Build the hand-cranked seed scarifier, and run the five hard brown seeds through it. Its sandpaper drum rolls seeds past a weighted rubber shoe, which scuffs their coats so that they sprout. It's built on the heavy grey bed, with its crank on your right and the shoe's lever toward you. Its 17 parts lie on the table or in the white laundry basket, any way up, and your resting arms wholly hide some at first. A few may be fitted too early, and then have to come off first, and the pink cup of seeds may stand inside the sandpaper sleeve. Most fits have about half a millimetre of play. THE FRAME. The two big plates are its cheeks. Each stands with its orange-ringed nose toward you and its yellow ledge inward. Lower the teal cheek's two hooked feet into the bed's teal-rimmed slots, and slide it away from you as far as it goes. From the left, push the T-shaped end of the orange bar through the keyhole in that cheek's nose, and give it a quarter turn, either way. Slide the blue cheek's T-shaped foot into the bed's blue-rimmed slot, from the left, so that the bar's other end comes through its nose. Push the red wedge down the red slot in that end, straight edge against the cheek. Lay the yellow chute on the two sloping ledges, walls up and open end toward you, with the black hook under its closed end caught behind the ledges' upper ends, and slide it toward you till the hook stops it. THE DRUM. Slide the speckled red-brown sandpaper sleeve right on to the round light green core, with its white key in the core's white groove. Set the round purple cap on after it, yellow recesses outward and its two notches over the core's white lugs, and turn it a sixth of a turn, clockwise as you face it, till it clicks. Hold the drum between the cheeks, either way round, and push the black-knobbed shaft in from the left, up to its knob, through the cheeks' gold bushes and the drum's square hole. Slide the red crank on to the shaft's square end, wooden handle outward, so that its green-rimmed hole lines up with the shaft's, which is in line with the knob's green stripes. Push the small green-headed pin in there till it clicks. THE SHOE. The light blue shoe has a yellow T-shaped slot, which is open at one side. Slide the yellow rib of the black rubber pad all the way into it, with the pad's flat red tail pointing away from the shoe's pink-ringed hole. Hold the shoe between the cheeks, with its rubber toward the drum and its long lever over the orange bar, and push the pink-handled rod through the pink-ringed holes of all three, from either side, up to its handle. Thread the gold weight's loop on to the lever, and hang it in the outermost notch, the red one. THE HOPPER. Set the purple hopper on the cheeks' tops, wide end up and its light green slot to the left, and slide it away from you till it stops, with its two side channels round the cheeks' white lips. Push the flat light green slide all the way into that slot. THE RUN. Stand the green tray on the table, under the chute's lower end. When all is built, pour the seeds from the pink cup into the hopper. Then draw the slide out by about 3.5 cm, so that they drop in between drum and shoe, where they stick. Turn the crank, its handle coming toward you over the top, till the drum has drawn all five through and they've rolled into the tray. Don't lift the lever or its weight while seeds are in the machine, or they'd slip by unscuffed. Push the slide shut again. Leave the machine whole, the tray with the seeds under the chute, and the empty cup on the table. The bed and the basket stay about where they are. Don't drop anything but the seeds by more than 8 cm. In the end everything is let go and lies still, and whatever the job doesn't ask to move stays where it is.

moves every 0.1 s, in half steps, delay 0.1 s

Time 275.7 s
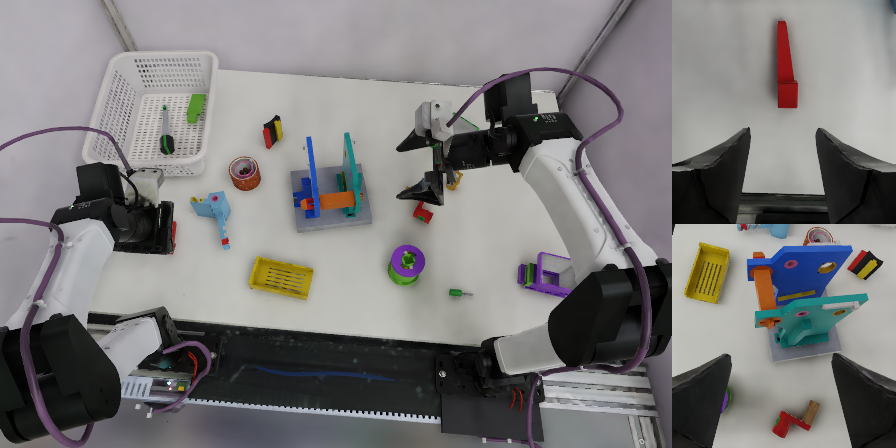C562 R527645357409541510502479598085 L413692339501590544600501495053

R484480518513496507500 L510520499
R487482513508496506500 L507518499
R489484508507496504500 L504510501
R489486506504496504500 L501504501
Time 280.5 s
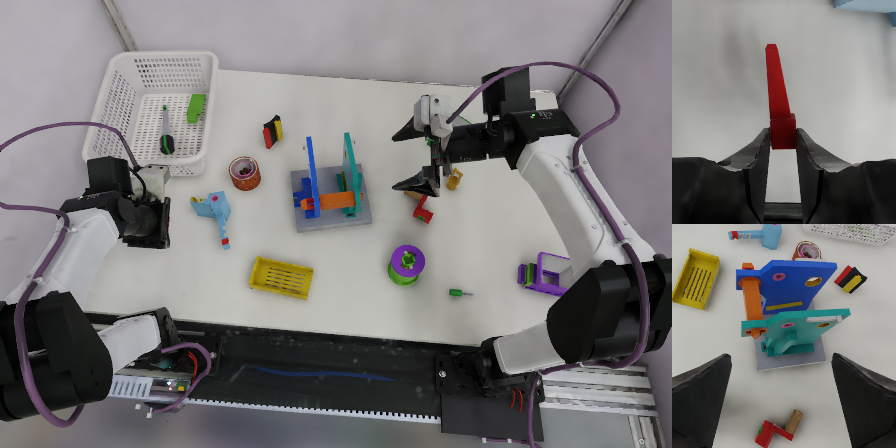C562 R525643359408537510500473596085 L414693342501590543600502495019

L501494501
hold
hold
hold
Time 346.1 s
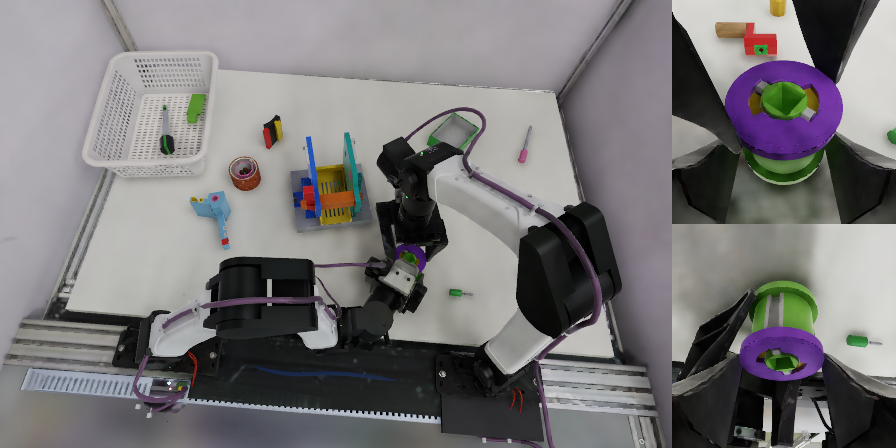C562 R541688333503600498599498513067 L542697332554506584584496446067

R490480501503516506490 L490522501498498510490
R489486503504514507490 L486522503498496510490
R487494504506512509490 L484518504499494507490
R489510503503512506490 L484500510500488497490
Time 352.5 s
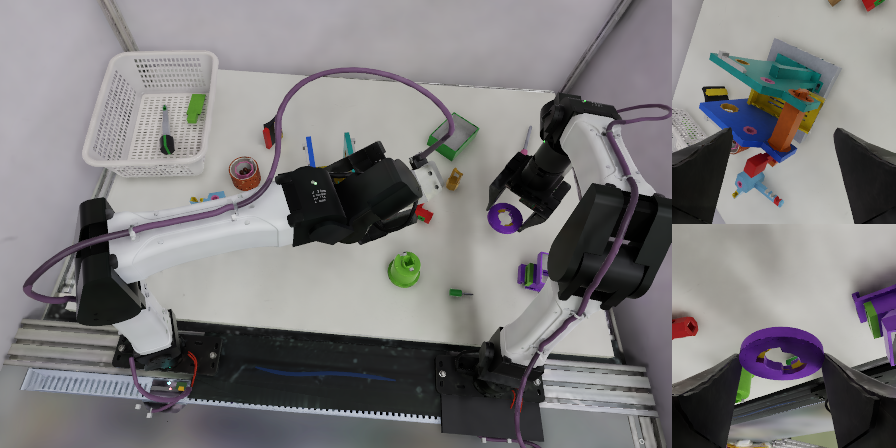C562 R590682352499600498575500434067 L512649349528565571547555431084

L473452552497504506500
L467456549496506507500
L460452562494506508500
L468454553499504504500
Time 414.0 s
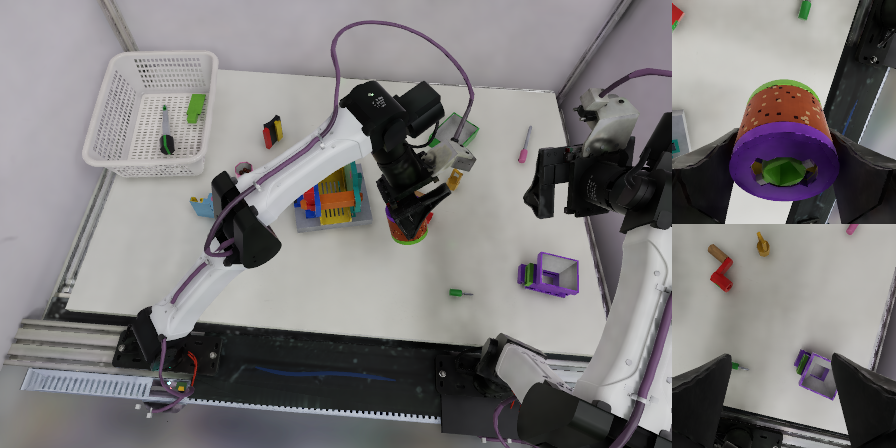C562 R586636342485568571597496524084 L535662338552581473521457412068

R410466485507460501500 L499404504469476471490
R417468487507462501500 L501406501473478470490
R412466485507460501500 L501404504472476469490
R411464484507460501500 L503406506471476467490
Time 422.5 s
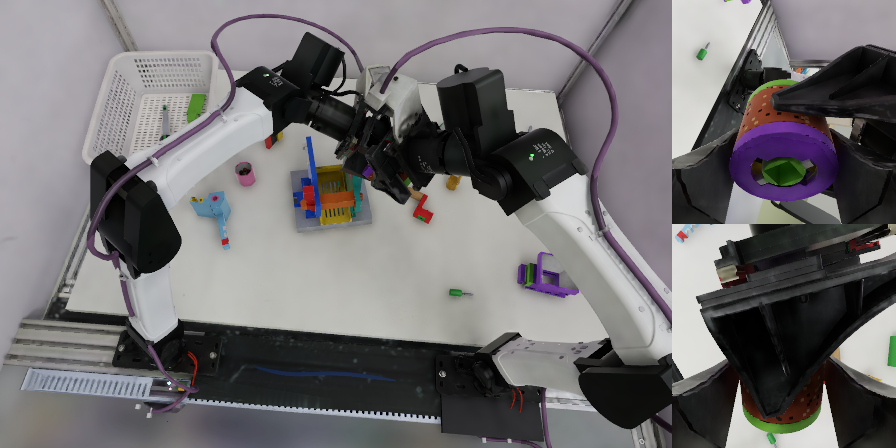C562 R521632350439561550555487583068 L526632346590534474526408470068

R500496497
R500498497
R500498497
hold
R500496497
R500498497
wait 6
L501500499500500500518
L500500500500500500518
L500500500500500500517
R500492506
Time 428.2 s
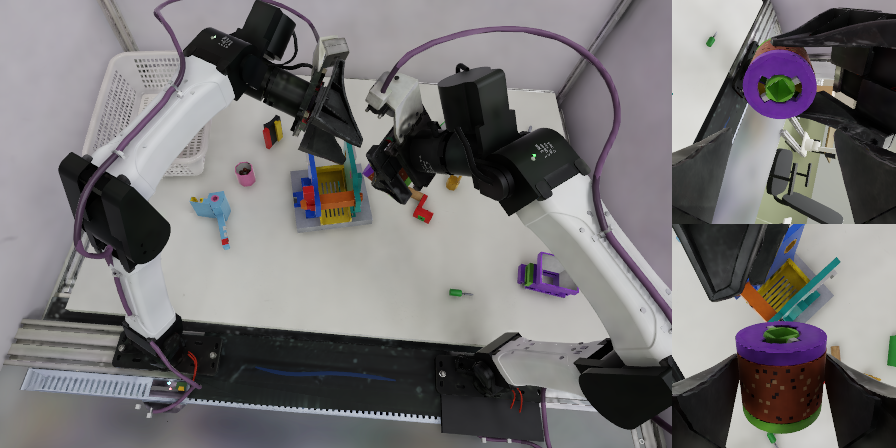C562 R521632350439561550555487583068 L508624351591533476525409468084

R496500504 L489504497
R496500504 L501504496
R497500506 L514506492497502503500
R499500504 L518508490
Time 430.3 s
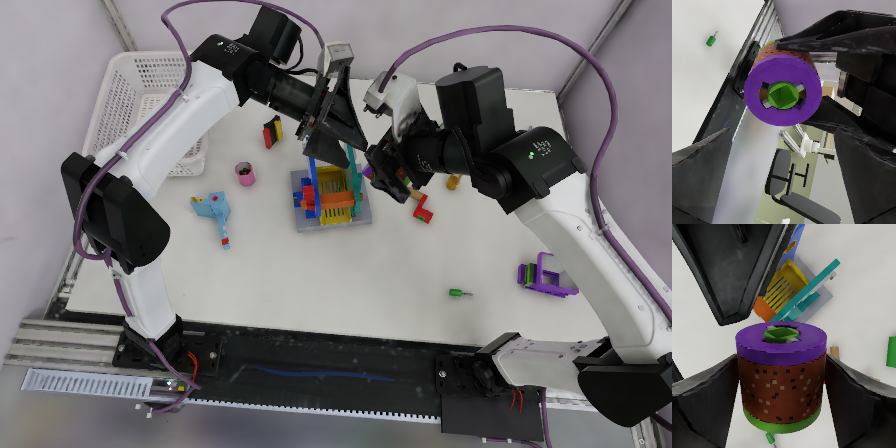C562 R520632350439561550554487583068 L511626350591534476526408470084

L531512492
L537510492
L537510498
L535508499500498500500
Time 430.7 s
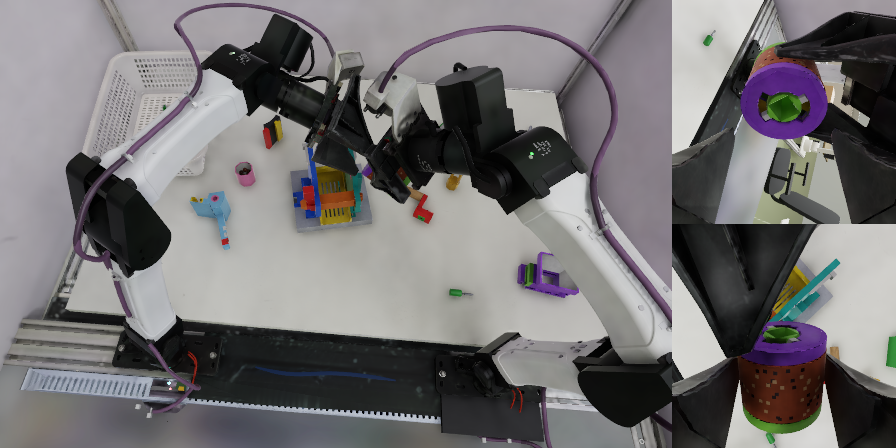C562 R520632350439561550554487583068 L516629347590535474527408470080

L537508500
L537510500
L537516500
L534518503
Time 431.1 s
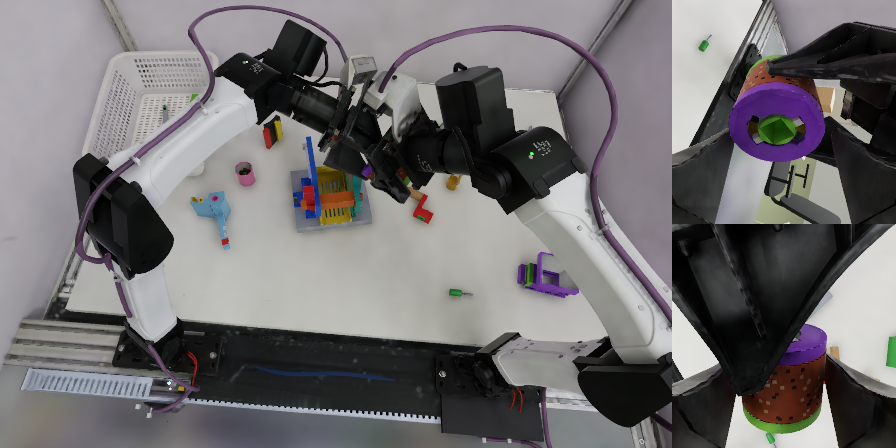C562 R520632350439561550554487583068 L521629346590535474526408470080

L527516507
L524514507
L524516507
L527518504
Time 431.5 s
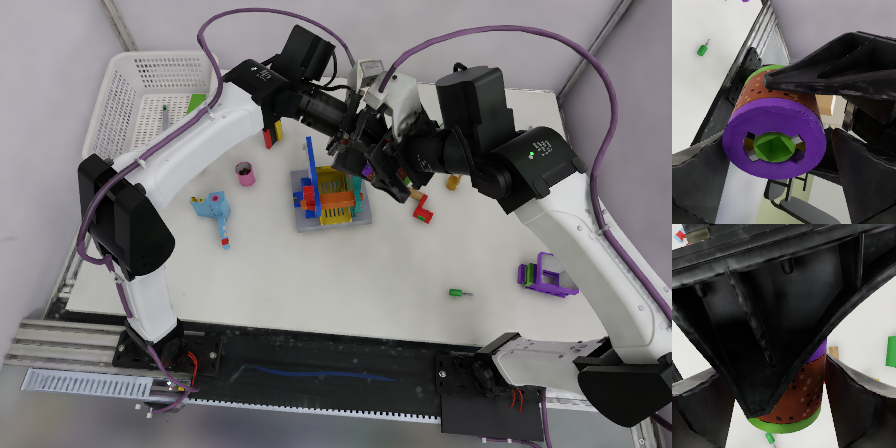C562 R520632350439561550555487583068 L523630345591535476527409470080

L521518504
L521518504
L523520503
L521520504
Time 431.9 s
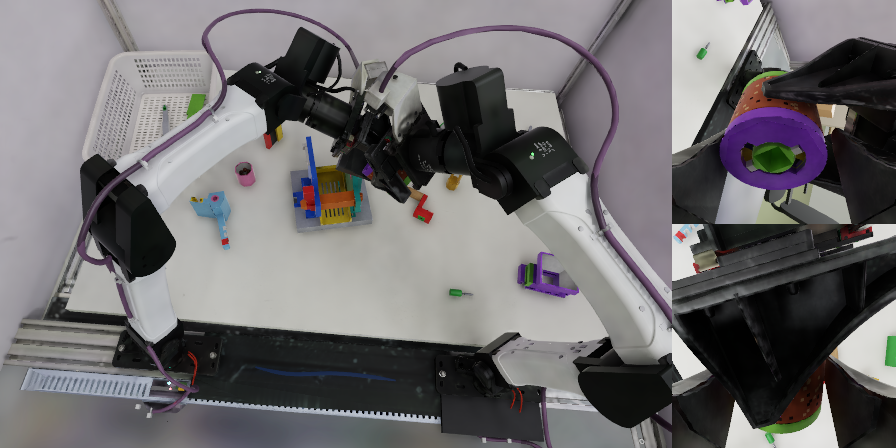C562 R521632350439561551555486583068 L525630345591535477527409469080

L518518504
L514518506
L514518506
L514518506
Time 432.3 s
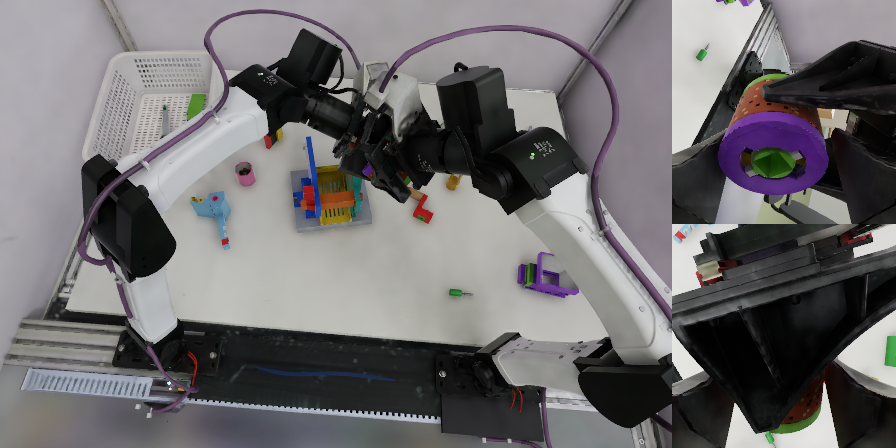C562 R521632350439561551555486582068 L526630345591535477528409469080

L514518506
L511516506
L506512506
L499504504
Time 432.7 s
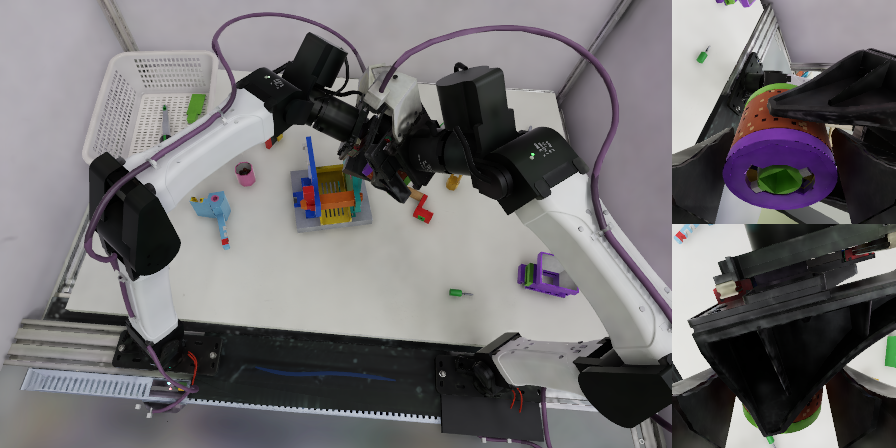C562 R520632350439561550555486583068 L528633345590535476528409470080

L497496500
L497494497
L497494497
L497494497
L497494497
L497494497
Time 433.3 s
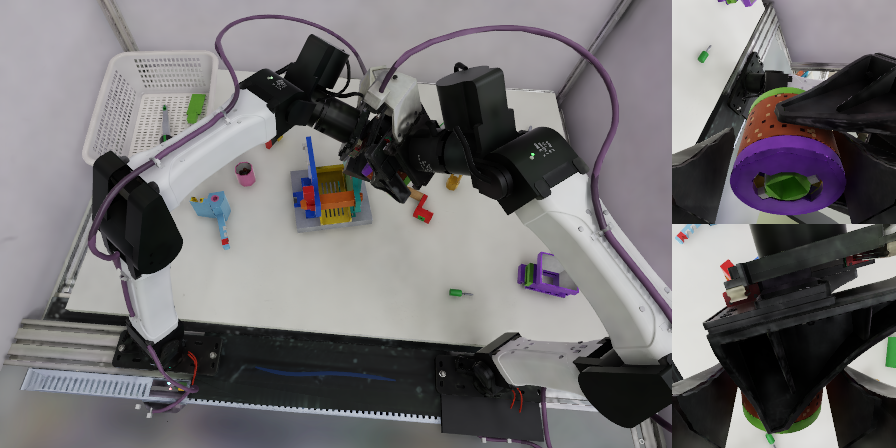C562 R520632350439561550554487583068 L528633345590535475527409470080

L499496499
L499496499
hold
L496496501
L494494503
L494494503
L496494504
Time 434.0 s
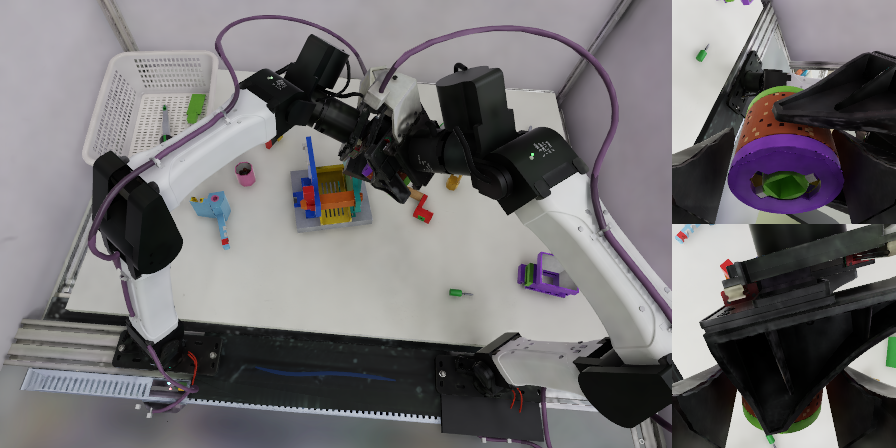C562 R520632350439561550554487583068 L528633345590535475527408471080

L496494504
L497494506
L497494506
L497494506
L497494506501498499460
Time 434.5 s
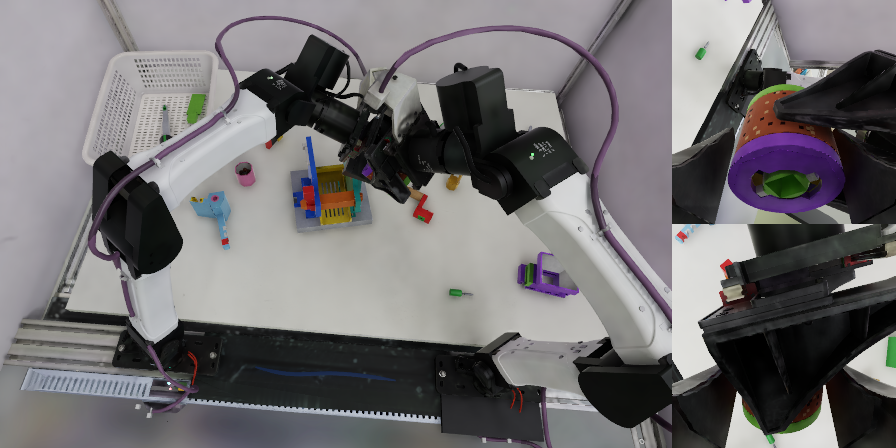C562 R520632350439561550554487583068 L527633345590535474527408471080

L497494506501500499460
L499496504501500499460
L499498504503500500460
L499498504501500499460
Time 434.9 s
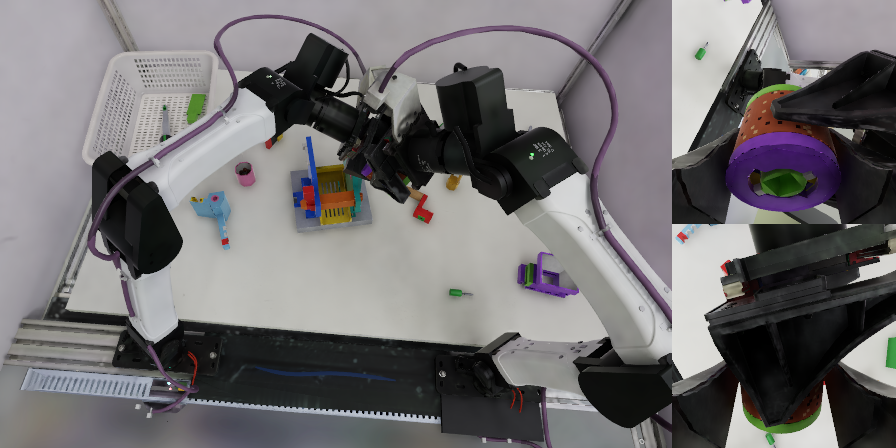C562 R520632350438561550554487583068 L527632345590535475527408471068

L499498504501500499460
hold
hold
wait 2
R503502500500502500519
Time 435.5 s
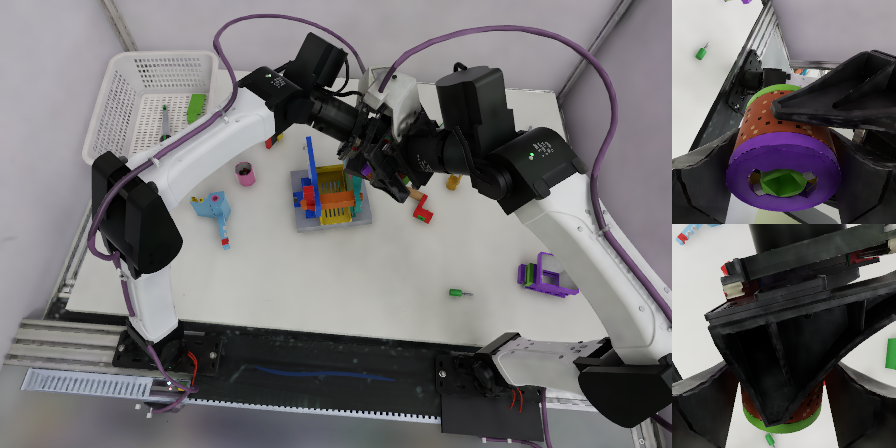C562 R520632350438561550554486583068 L527632345590535475527408471068

R501502499500502500519
R501502499499502499518
R503504497 L503498497
R504506499 L507496490
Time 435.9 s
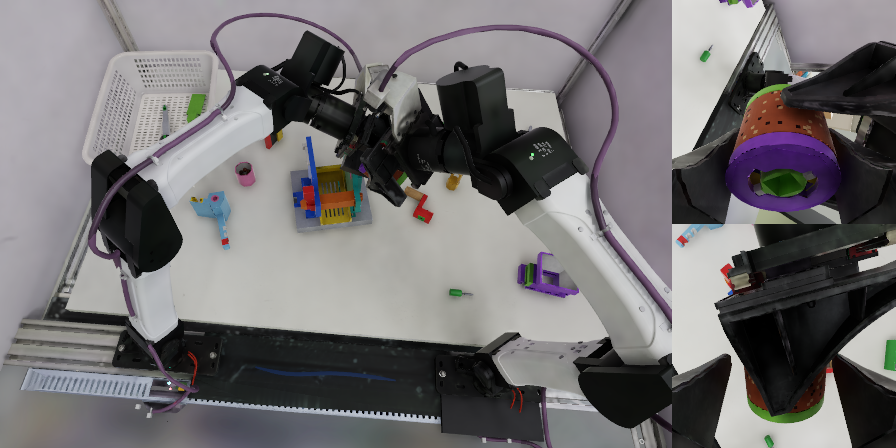C562 R520631351438560551554486583085 L526633347590535476528408471068

R504506499 L506496489
R504506499 L507496490
R514496492 L504496493
R523486486499500499500 L504496493
R536470473 L503496494
R544454465 L501496499
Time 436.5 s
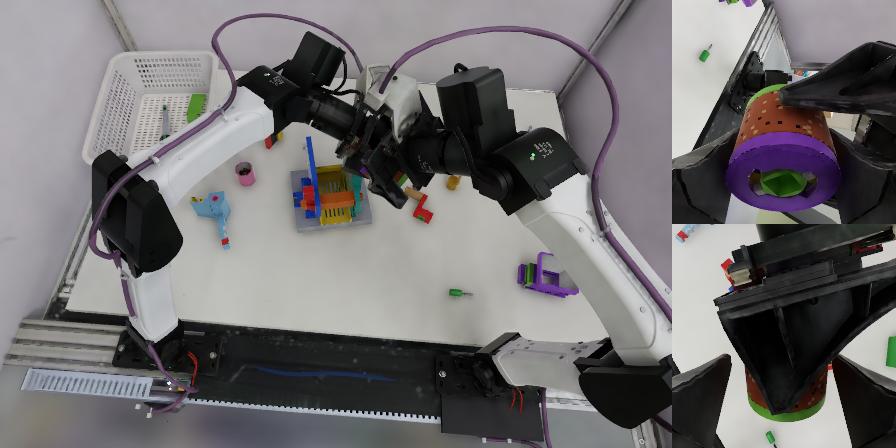C562 R521632349439562550555487583085 L527633346590535475527408471068

R546446464
R539450465
R524470473
R513488485497494500500
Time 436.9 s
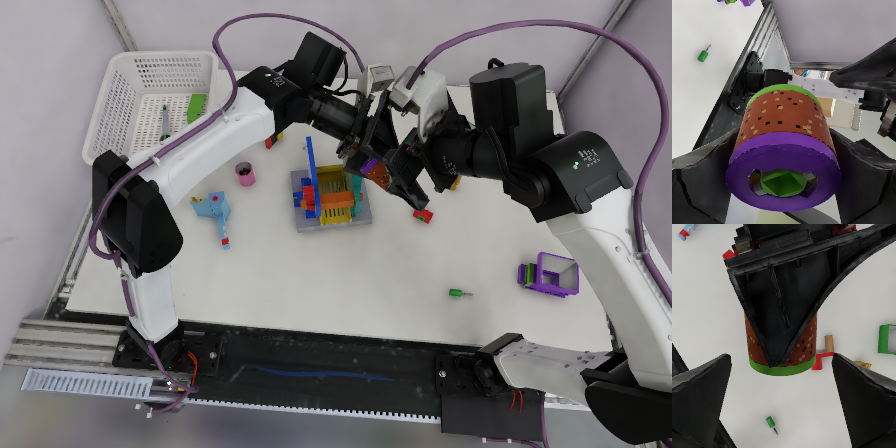C562 R528624345439560552556486581085 L527632346590535475527408470068

R504496493497494500500
R501496496
R500494497
R500494500
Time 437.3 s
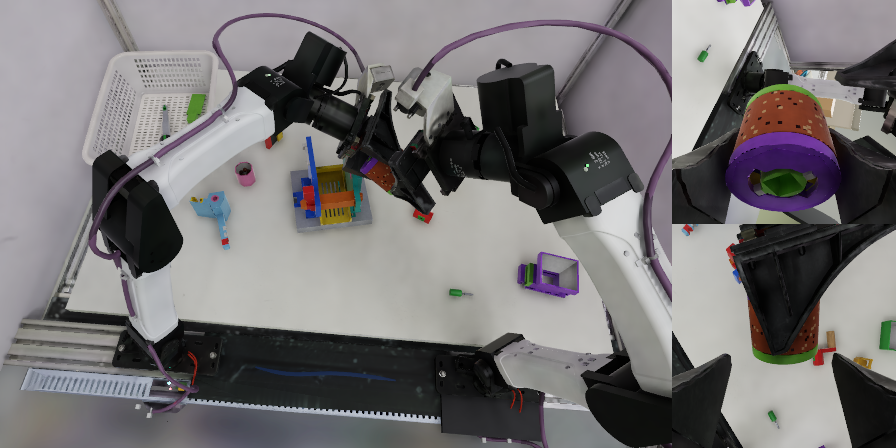C562 R528625344439561551555487582085 L527632346590535475527408470068

R500492500
R499494501
hold
hold
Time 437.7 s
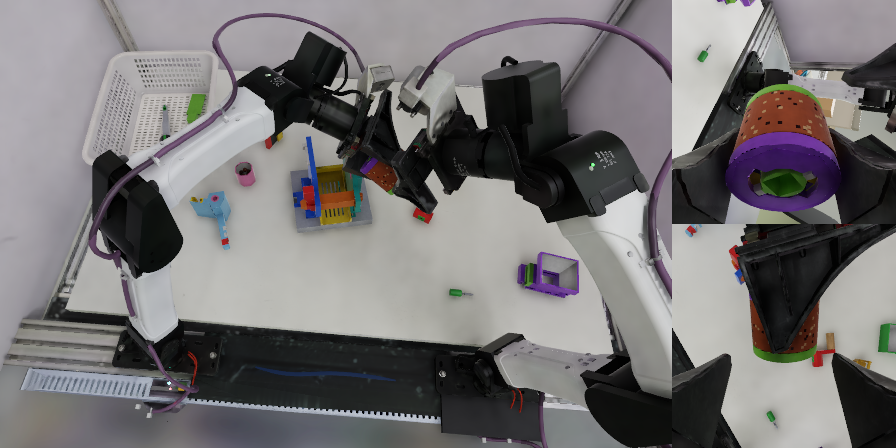C562 R528623343438560550554486583085 L527632346590535475527408470068

R500504503
hold
hold
hold
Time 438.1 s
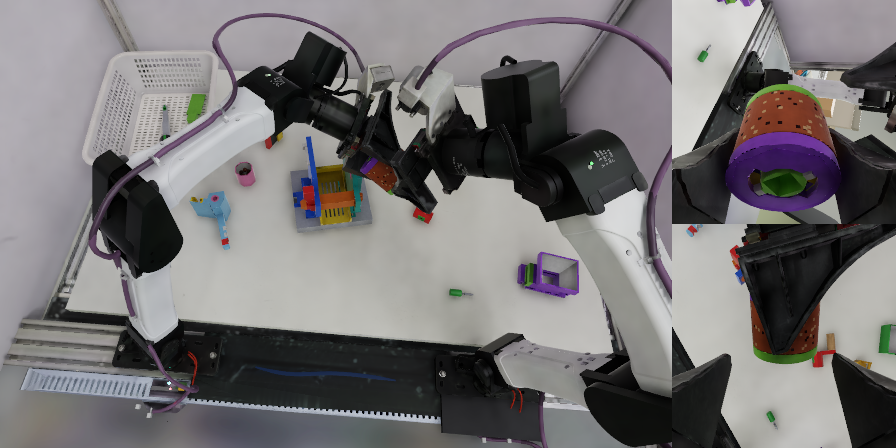C562 R528624344438560550554487583085 L527632346590535475527408470068

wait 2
L493502499510500502490
L487506498518502502490
L479508493534504503490
L470510490547506505490
L463510486557508506490
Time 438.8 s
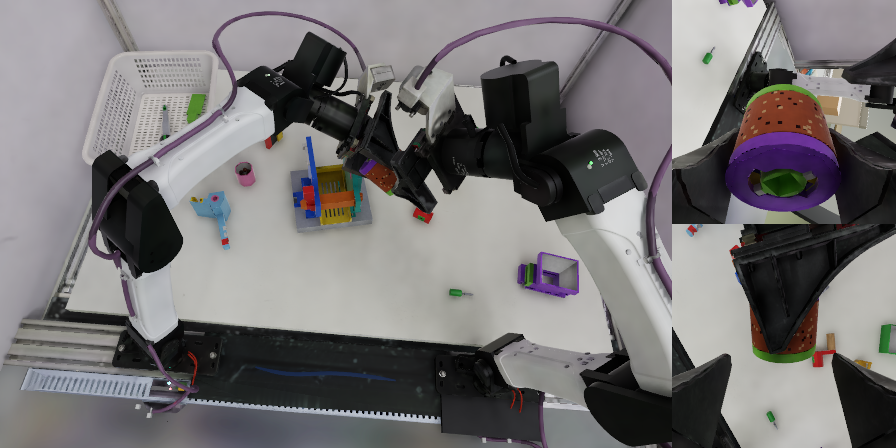C562 R528624344438560550554487583085 L526633346590536476525411462068

L456510487561510508490
L453520487561512510490
L451530490561512513490
L448538492561512516490
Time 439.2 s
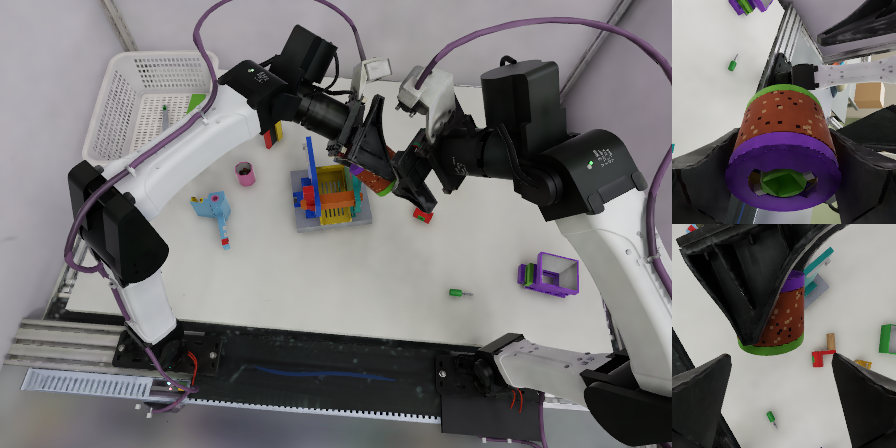C562 R528624344438560550554487583085 L522631344589540480521423440068

L446540491561514519490
L444542491559516520490
L444542491558516522490
L441544494556518523490
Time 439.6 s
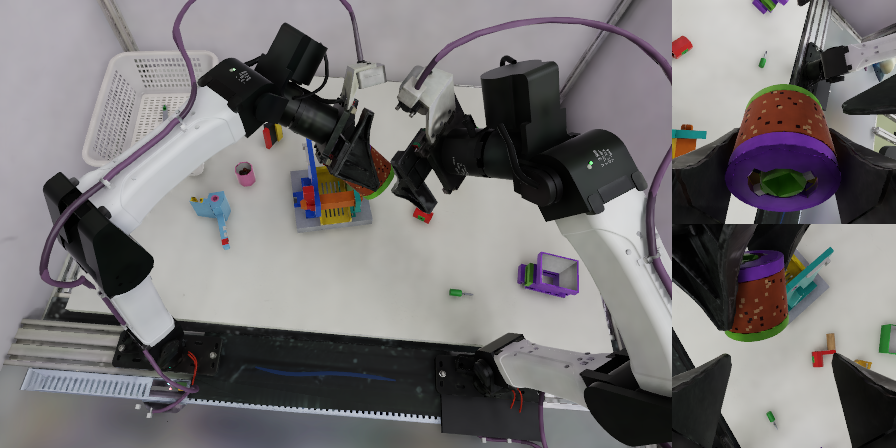C562 R528624344438560550554487583085 L515632342587548487517446417068

L439546492556518523490
L441544494556520523490
L439546492556520523490
L442542495556522523490
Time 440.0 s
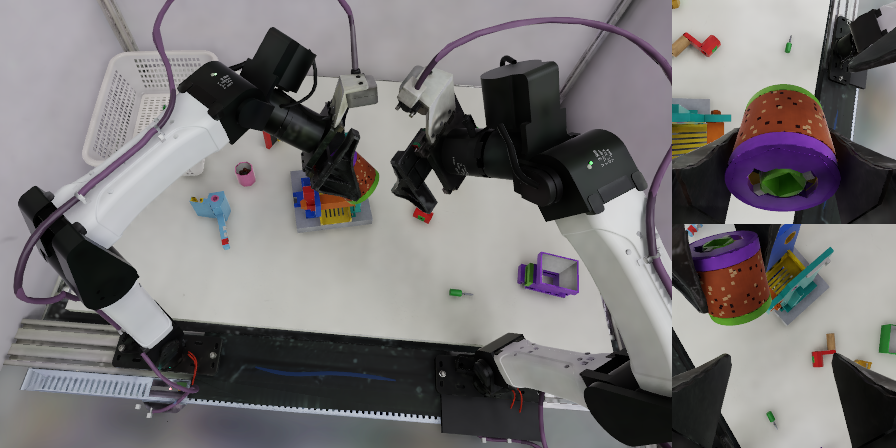C562 R528624344438560550554487583085 L509634340583555492510470405068

L442544495555522525490
L443542497555524525490
L445546498555524525490
L446546500555524525490
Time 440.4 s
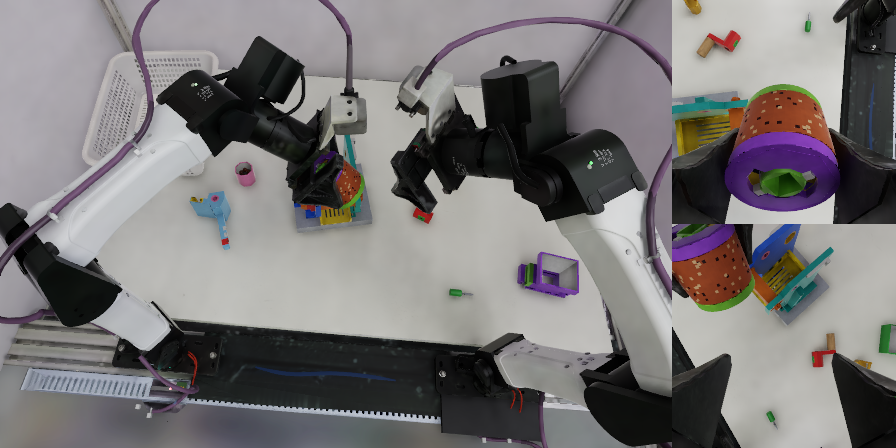C562 R528624344438560550554487583085 L503635338580560497499496400068

L448546501556522523490
R490504498501490499500 L450546501556522523490
R482510498503480500500 L453546504558522522490
R469516497504464501500 L459542510561522519490
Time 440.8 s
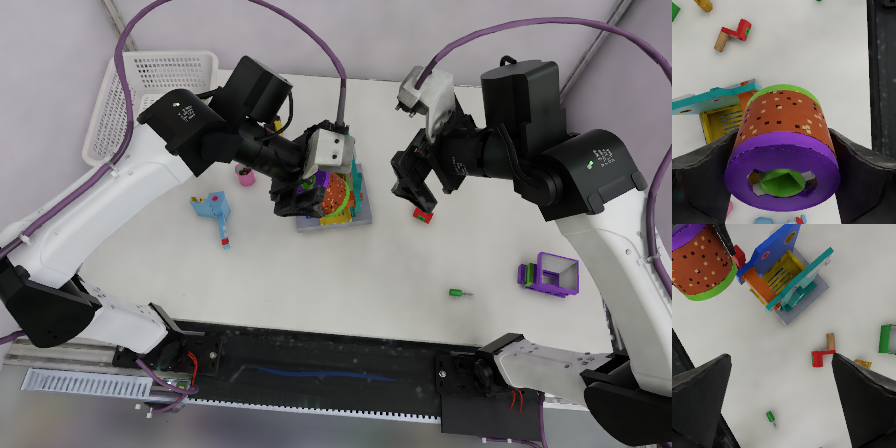C562 R528624344437560549552486584085 L497639335576565502486518403068

R456524495507452504500 L463540514562522518490
R446530497507444507500 L466540517562522518490
R441530494510438507500 L470538518563522516490
R438526494511436509500 L472540520563520516490
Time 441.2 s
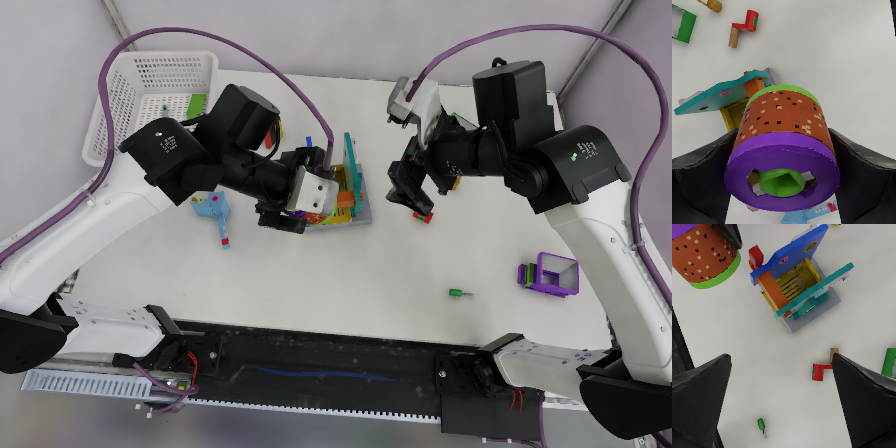C562 R523628344428559536534486593085 L492642333574567508473541413068

R438522491513434510500 L473540521565520515490
R438524488511434511500 L473538521565518515490
R439524487511434511500 L474536522566518513490
R439522484511432511500 L476538524566516513490
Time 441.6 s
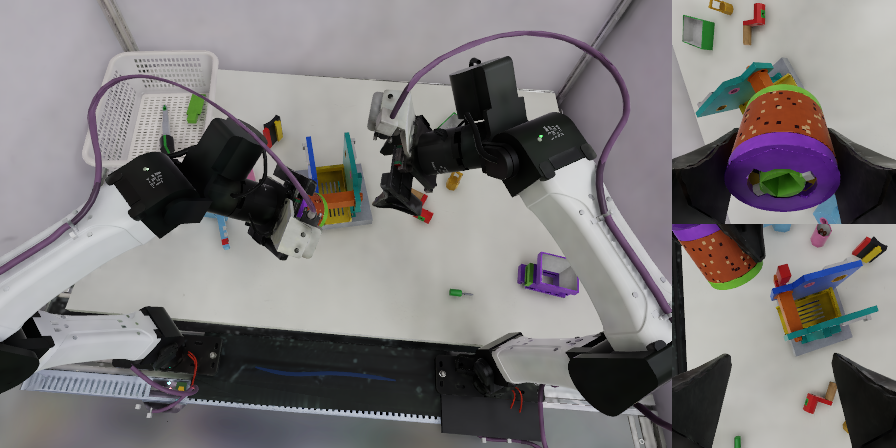C562 R515632344419557516508483598085 L488647332573566516462560430068

R441518480511432511500 L476538524566516513490
R441512477510432513500 L477538525566514513490
R442510470508432514500 L479536524569514513490
R444510466508432514500 L479536524568512512490
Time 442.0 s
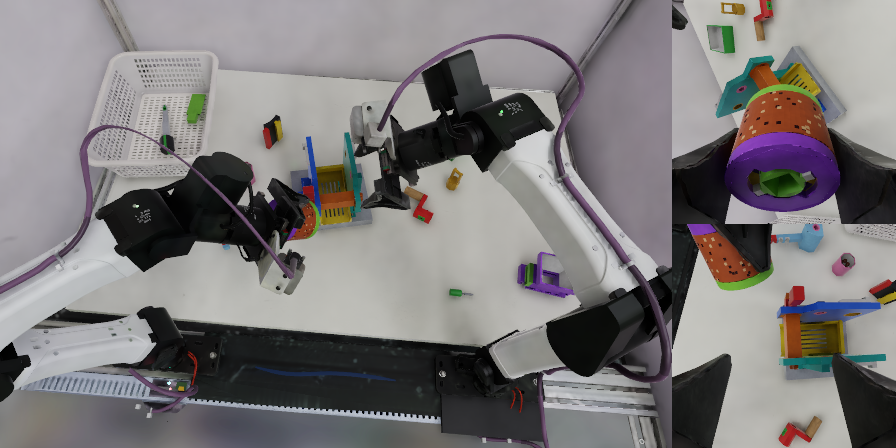C562 R507637346416554497482478596085 L485652331574563524453574452068

R445512461506432514500 L479534524566510513490
R447512460503434514500 L481528527559506512490
R451512459501436516500 L483524528555502510490
R455512452498448513500 L486520528544500510490
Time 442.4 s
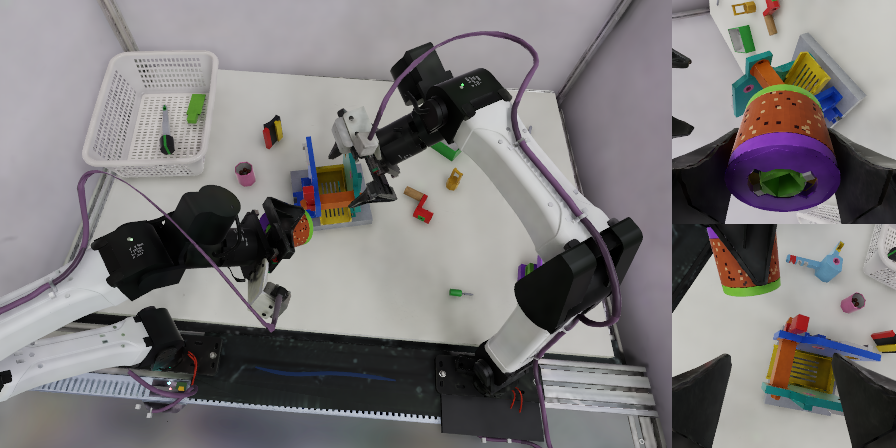C562 R499640346419553476456472585085 L483657330575558532448582475068

R461510446494462511500 L488518528535496510490
R468504445493474510500 L490512527528494509490
R472496452493482510500 L491514525523494509490
R475498460490486510500 L488518523518492507490
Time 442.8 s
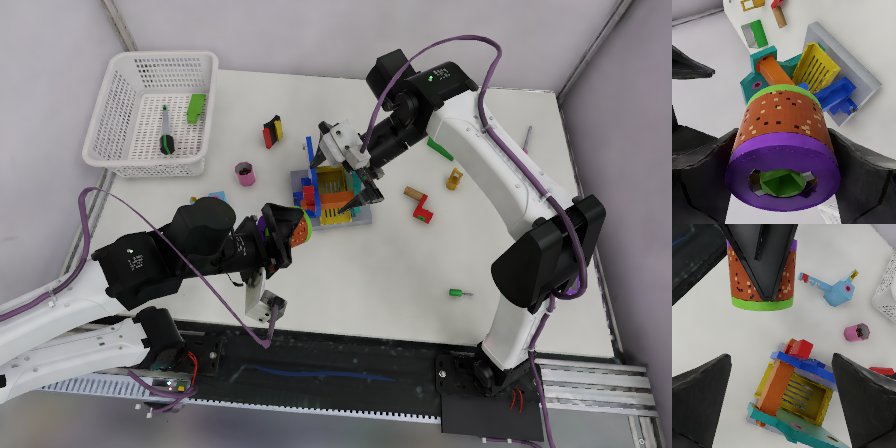C562 R494643343422552466445468577085 L482657331576555536447583485068

R478502463489490508500 L488518523515492507490
R478506463489490506500 L490518521513492507490
R476508464489492506500 L490518521513490507490
R476504467489494506500 L491518520511490506490
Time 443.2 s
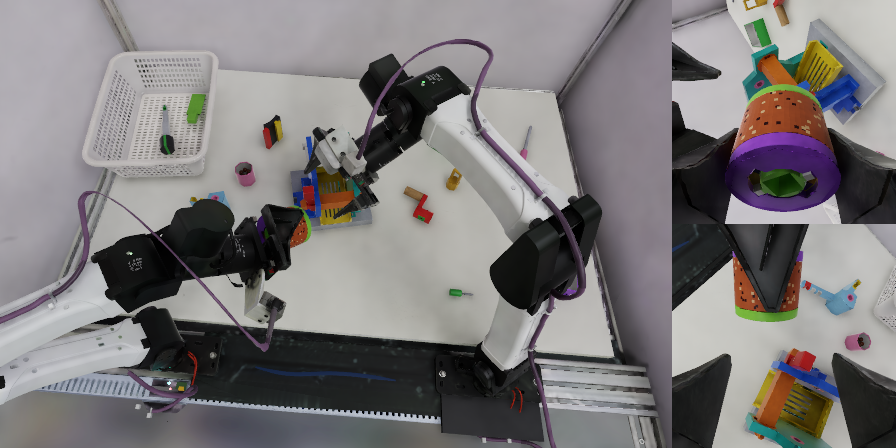C562 R492644341422551464443467576085 L482657331576554537447584487068

R482502470487496504500 L491518520510490507490
R488496470487496504500 L490516518508492506490
R492492472487496504500 L493506515507494504490
R493494470487496504500 L497502511506496503490
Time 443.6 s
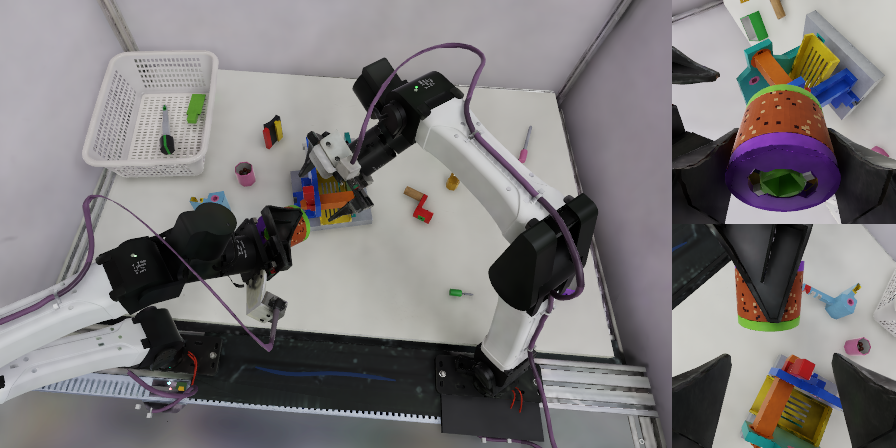C562 R491645341422551464443467575085 L481659333574554540445583489068

R493494470487496504500 L499502504
R493494470487496504500
R495492472489496503500
R497490480493498501500
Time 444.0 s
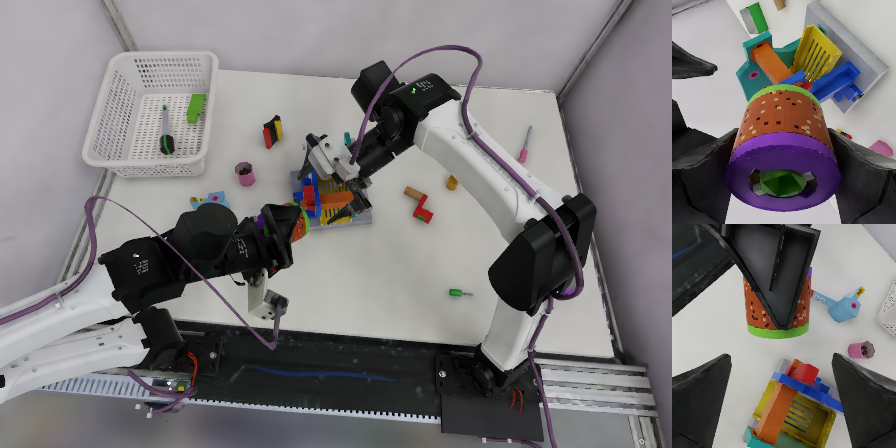C562 R490646339422549461443469576085 L481659334572554543445583490068

R502490487
R503492492
R504494496
R503496497
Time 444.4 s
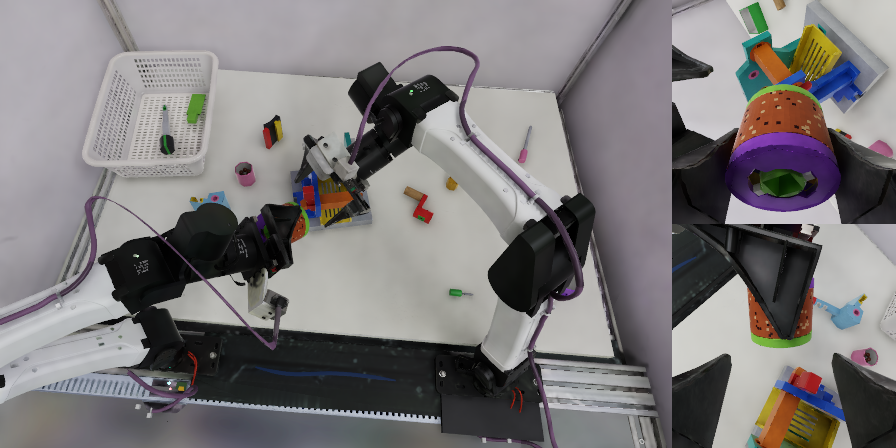C562 R489645338422548460443470576085 L481659334572554543445583490068

R503498497
hold
hold
hold
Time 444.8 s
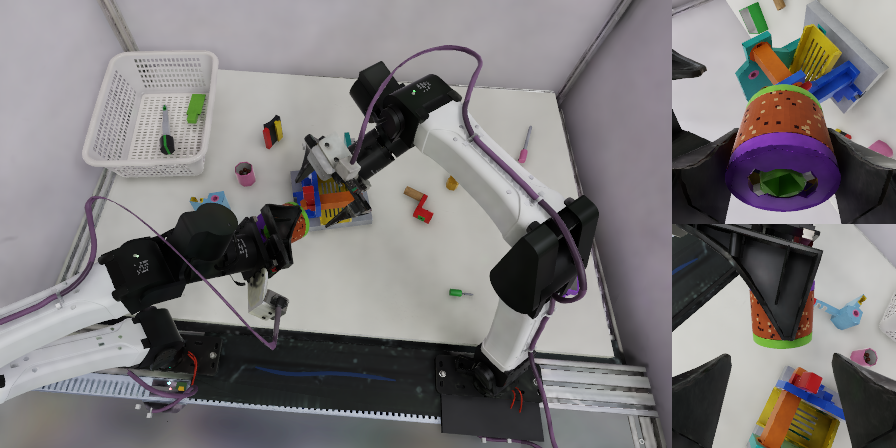C562 R490644337422548460443470576085 L481659334572554543445583490068

R492506497
R483510491
R475516488
R469516491
R466516497507502504500
